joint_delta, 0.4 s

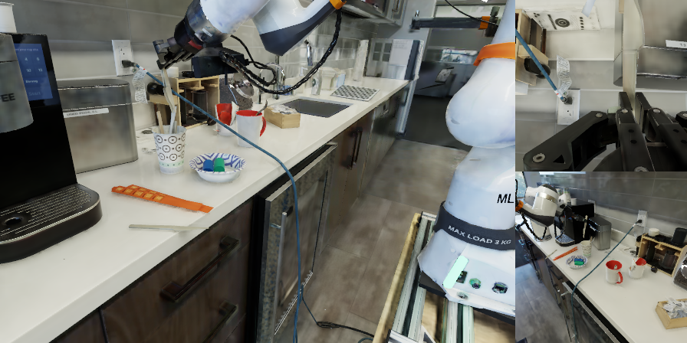R joints -29 0 37 -121 -99 167 103, 684 122 278, 86 -10 -50, 10 99 -4, 10. Camera 87 641 336, 48 -78 -40, -84 -54 5

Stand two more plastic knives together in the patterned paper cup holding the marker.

R506533506533385454630490
